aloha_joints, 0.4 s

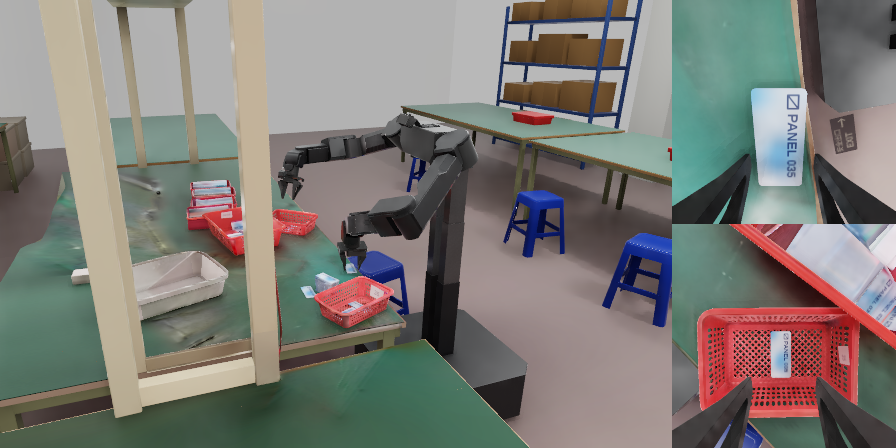R joints -43 63 44 -79 -69 39 66, 456 -396 155, 26 27 -93, 74 -67 2, 49. L joints 62 -32 -97 94 51 -31 -63, 349 102 14, -1 -7 -100, -98 18 0, 49. Camera 982 1690 807, -32 -88 -34, -94 34 0
[1.074, -0.564, -1.692, 1.643, 0.892, -0.536, -1.103, 0.49, -0.759, 1.096, 0.763, -1.382, -1.198, 0.686, 1.158, 0.49]

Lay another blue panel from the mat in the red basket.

[1.063, -0.557, -1.697, 1.621, 0.880, -0.544, -1.086, 0.28, -0.759, 1.096, 0.763, -1.382, -1.198, 0.686, 1.158, 0.50]
